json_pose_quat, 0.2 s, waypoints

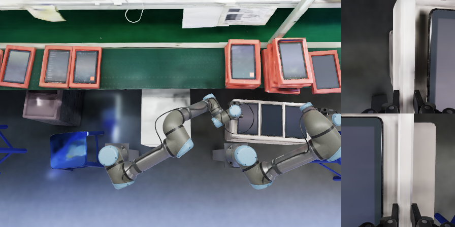R 243 -1007 -171, 9 0 -100, -5 -100 0, 19. L 288 -436 -179, 4 -21 -98, -6 -98 21, 21. Camera 10 14 1652, 16 1 -99, 0 -100 -2
{"right": {"position": [0.243, -1.007, -0.171], "rotation": [0.001, -0.999, 0.027, -0.043], "gripper": 0.019}, "left": {"position": [0.288, -0.436, -0.179], "rotation": [0.105, 0.994, -0.025, 0.023], "gripper": 0.021}}

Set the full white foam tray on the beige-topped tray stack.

{"right": {"position": [0.241, -1.026, -0.182], "rotation": [0.000, -0.999, 0.032, -0.043], "gripper": 0.000}, "left": {"position": [0.289, -0.455, -0.189], "rotation": [0.104, 0.994, -0.025, 0.023], "gripper": 0.000}}
